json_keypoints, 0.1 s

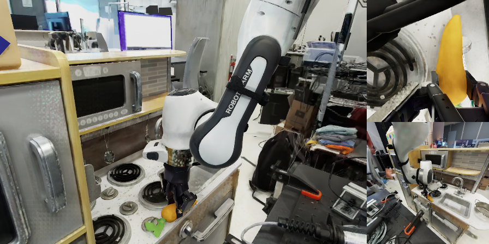R 574 27 88, 1 0 -100, -98 21 -1, 34. Camera 248 400 552, 59 -71 -37, -76 -65 4
{"arm": {"points": [571.9, 26.1, 208.1, 599.7, 20.8, 88.5, 547.4, 32.3, 87.8]}}

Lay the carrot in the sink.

{"arm": {"points": [571.0, 26.2, 219.8, 581.9, 24.5, 99.9, 562.3, 28.6, 99.7]}}
